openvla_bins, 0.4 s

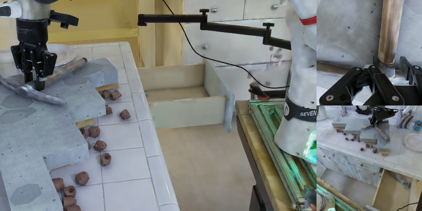R -315 -55 1004, -8 93 37, 85 25 -46, 40. Camera 569, 0 -86 -51

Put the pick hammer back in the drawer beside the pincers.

128 128 128 128 128 128 118
